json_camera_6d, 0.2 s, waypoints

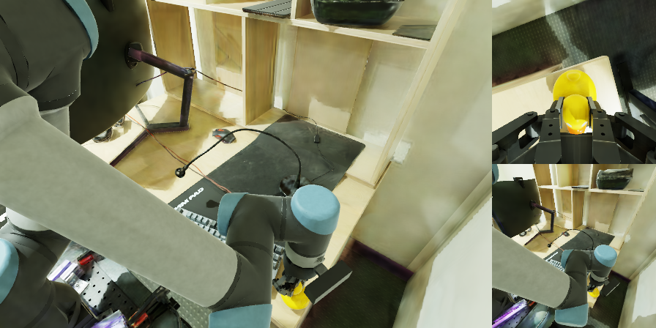R 114 283 593, 1 75 66, -84 36 -40, 26. Camera 668, 0 -76 -65
{"arm": {"position": [0.114, 0.283, 0.593], "rotation": [0.538, 0.551, -0.638, -0.843, 0.358, -0.401], "gripper": 0.026}}

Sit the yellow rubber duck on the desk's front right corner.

{"arm": {"position": [0.114, 0.291, 0.601], "rotation": [0.538, 0.553, -0.637, -0.843, 0.355, -0.404], "gripper": 0.005}}
